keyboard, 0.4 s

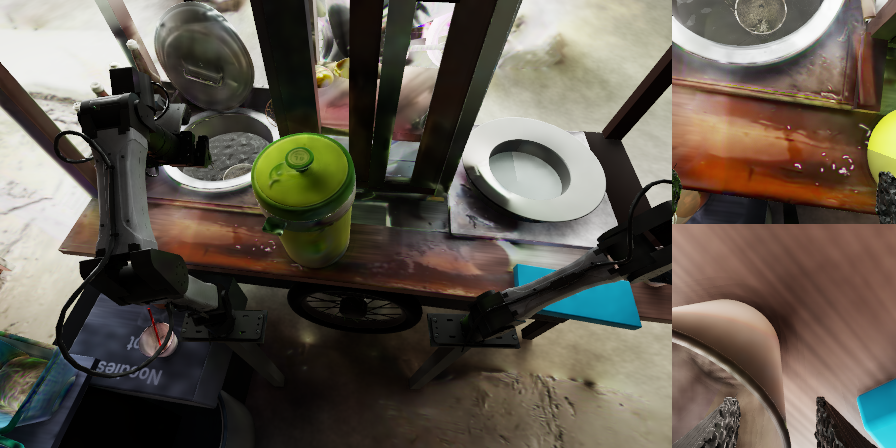R 780 799 366, 9 99 9, -78 13 -62, 39. L -344 543 535, 1 87 49, 100 0 -2, 94. Camera 855, -2 83 55, 100 3 0

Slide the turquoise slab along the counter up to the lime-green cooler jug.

R> a10 r20 s15 k1 q11 j2 z7
